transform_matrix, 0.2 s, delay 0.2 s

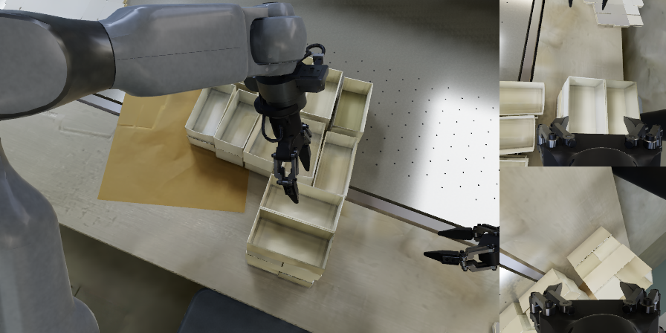R 432 -240 208, -7 78 -62, -77 35 53, 89. L 423 30 271, -27 -39 -88, -95 -4 31, 85. Camera 115 7 967, 39 16 -90, 38 -92 0
right matrix: -0.629 -0.774 -0.069 0.432 -0.519 0.352 0.779 -0.240 -0.578 0.526 -0.624 0.208; gripper: 0.089
left matrix: 0.153 -0.951 -0.270 0.423 -0.919 -0.037 -0.392 0.030 0.363 0.308 -0.880 0.271; gripper: 0.085

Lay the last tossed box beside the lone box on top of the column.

right matrix: -0.628 -0.775 -0.070 0.432 -0.520 0.351 0.779 -0.240 -0.579 0.526 -0.623 0.208
left matrix: 0.153 -0.950 -0.271 0.425 -0.919 -0.037 -0.392 0.035 0.362 0.310 -0.879 0.287; gripper: 0.089
